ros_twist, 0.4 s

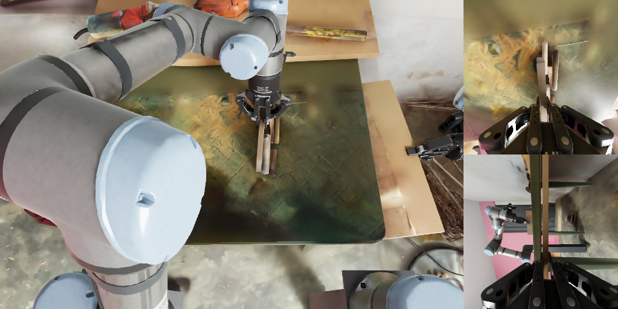R 398 -462 -41, -12 99 1, 0 1 -100, 12. L 432 -46 75, -32 1 -95, -14 -99 3, 17. Camera 12 -6 839, 40 4 -92, 1 -100 -4

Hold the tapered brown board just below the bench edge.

right_twist: {linear: {x: 0.000, y: 0.001, z: -0.001}, angular: {x: 0.00, y: 0.00, z: 0.00}}
right_gripper: {position: 0.000}
left_twist: {linear: {x: -0.001, y: -0.010, z: 0.001}, angular: {x: 0.00, y: 0.00, z: 0.00}}
left_gripper: {position: 0.000}
